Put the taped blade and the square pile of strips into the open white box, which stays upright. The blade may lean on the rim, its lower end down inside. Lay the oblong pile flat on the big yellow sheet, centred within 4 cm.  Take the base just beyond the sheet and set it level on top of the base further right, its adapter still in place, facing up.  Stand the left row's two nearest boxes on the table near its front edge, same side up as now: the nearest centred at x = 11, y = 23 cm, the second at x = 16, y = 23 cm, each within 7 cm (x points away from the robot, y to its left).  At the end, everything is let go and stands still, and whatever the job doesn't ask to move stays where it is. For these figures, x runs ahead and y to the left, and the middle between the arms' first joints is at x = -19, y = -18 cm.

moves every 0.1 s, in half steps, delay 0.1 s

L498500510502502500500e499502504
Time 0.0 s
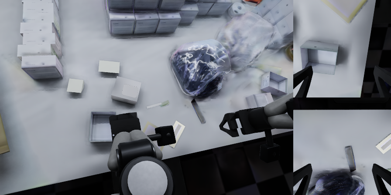C569 R596620269499600499402499481089e666562222 L508618253500600502519502402089e464532190

R500504498 L497502536508506502500e501512515
R500504498 L492502574514510503500e503524529
L493500611520514504500e506538544
L494496635524516505500e510548555
L497494650523518507500e517558562
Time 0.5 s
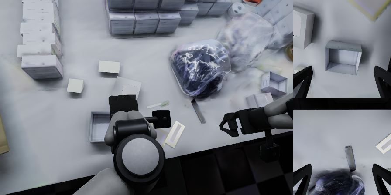C569 R596620269499600499402499481089e666562222 L506618270498599513511513402089e465537196

L494490660525516509500e522564565
L494490660523514508500e530570567
L488494648519512508500e537574564
L480502635515508509500e543574561
L476516614509504508500e550572557
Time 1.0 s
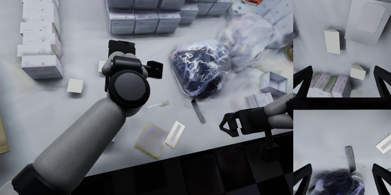C569 R596620269499600499402499481089e666562222 L499616310491594534497534406089e471553211

L475532589499500506500e557570554
L474548562491498506500e558566546
L478562539487496504500e559558540
L487574516484496501500e555550531
L494576501480496500500e552542526
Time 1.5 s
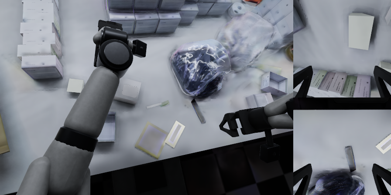C569 R596620269499600499402499481089e666562222 L489626328483594530497530405089e484569222

L500568492480498498500e545534521
L510552490484500497500e534524515
L509532494492500498500e521514508
L508510500e509504504
L504498503
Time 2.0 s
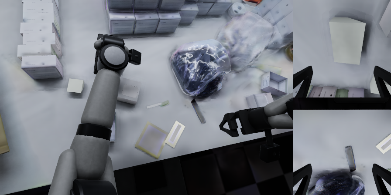C569 R596620269499600499402499481089e666562222 L487639326483597517498517402089e492575226

L502496502
L502496502
L501496504
L503496505
L504496503
L502496502
hold
L498508502500498500479
L496518501500496500479
L498528502500496500489
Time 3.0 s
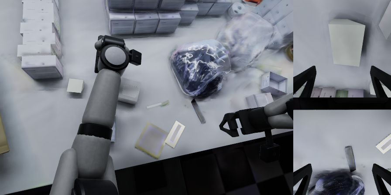C569 R596620269499600499402499481089e666562222 L488640326483597517499517401073e493576227

L498530502
L500520502
L502518502
L502518502
L502520500
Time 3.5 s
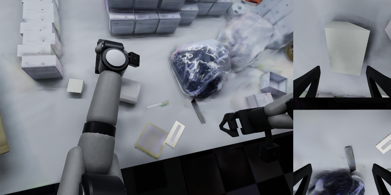C569 R596620269499600499402499481089e666562222 L487645326482597517501517401067e495576228

L502516500
L500510500
L500510500
L500510502
L500512500
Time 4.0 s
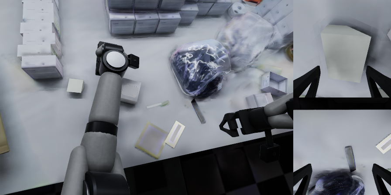C569 R596620269499600499402499481089e666562222 L487648326483597517501517401067e497576229

L502512502
L502508502
L502506500500502500460
L502502502502502498460
L502500502502500498460
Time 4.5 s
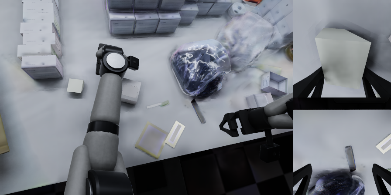C569 R596620269499600499402499481089e666562222 L487650326483597516500517401051e498577229

L498500500500500500460
L498502500500500500460
L500502500500500500460
hold
hold
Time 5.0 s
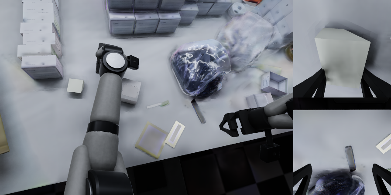C569 R596620269499600499402499481089e666562222 L487650326483597517500517402047e497576229

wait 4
L500484500
L498466500
L497430495
L494404491
L508424469498504502490
L520458447496508501490
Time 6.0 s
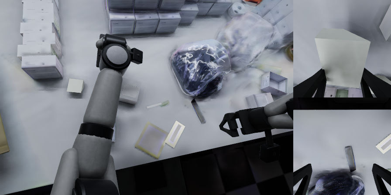C569 R596620269499600499402499481089e666562222 L489636326483597518499518402046e492576226

L529492432492510500490
L526510428489510502490e455488459
L528512430491510502490e456480463
L529506436493510503490
L512498461
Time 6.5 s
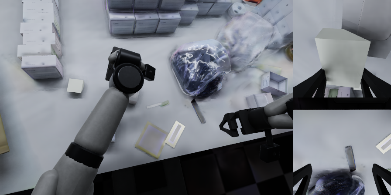C569 R596620269499600499402499481089e666562222 L499633311484597516487514402046e481574216

L517506454496506501490
L530514439494510501490e472476476
L538516428492512500490e470470476
L514504458496506501490
L511494465500504502490
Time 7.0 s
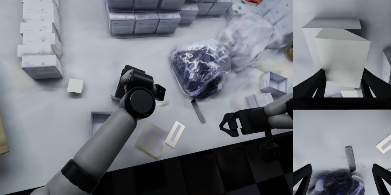C569 R596620269499600499402499481089e666562222 L507636298485598513478510403046e476571210

L526500450498508502490
L539508434494514501490e483472484
L519512453493506503490e489470494
L514502460497504504490
L524494458500508502490
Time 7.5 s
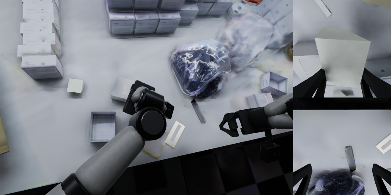C569 R596620269499600499402499481089e666562222 L514637286485598511471507404046e473567207

L539504436496514501490
L521508455496506501490
L517506456496506501490e494478499
L524506448495508503490e494474499
L534504437493512503490
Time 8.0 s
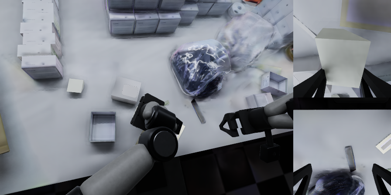C569 R596620269499600499402499481089e666562222 L522638275485598511463504407046e471565205

L521500463498506502490
L518504461498506502490
L524512448495510503490e500484502
L527514444492510500490e503480507
L515520476
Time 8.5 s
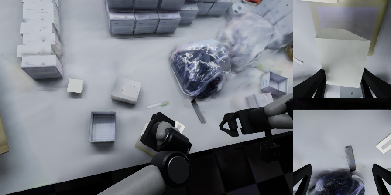C569 R596620269499600499402499481089e666562222 L530641261485599508453500412046e471563204

L507528497
L505542493
L504544489
L501530496
L500522498
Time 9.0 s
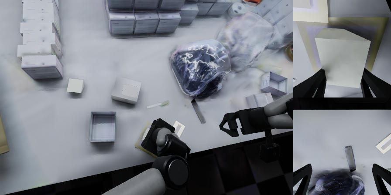C569 R596620269499600499402499481089e666562222 L531648260486599508453500412046e473565205

L502512498
L502504498
L501504496500500500515
L501504494500500500515
L501504496500500500514
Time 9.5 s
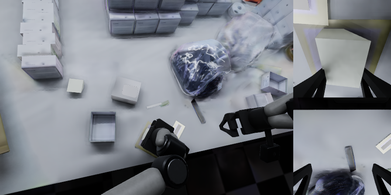C569 R596620269499600499402499481089e666562222 L532650260486599509453501412052e474566205

L502504492e501494506
Le501492506
L499496504
L499498504
L497486504
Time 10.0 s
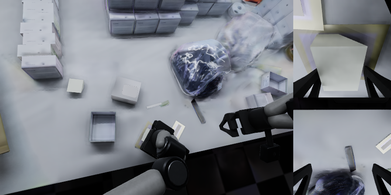C569 R596620269499600499402499481089e666562222 L532651259486599508452500412060e473565206

L498476502
L493448507500500500514
L480430506498500502514
L470420519500500502520
L466424518498500502514
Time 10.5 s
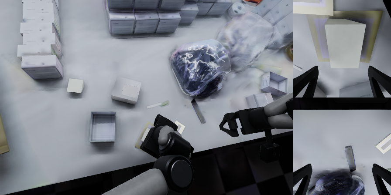C569 R596620269499600499402499481089e666562222 L531640261486599509453501412075e472560206

L471446511497500504512e490442500
L478466506499500504505e495452503
L491486502
L494498499
L497502495
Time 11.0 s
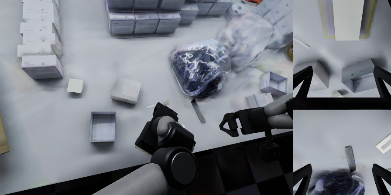C569 R596620269499600499402499481089e666562222 L527629265485598509452501412089e469550206

L497502495
L497502495
L497502495
L497502495
hold
hold
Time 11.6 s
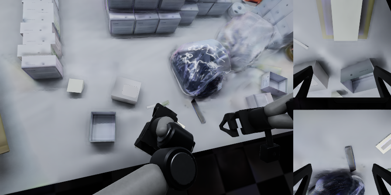C569 R596620269499600499402499481089e666562222 L526629264485598509453501412089e469550205

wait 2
L494502511e500502502
L474506540503496505500e503508507
L446508579508490510500e506518513
L423508605512486512500e509526518
L402508616512484512500e510532520
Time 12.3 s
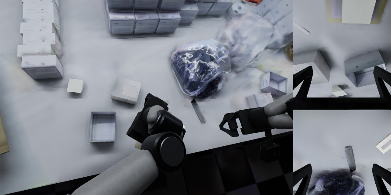C569 R596620269499600499402499481089e666562222 L518630275480597511457502410089e470551207

L382510616508478514500e514536523
L368512605504474511500e516538523
L364516582500470508500e516540521
L365522553497470506500e517538518
L379530526493472503500e515536515
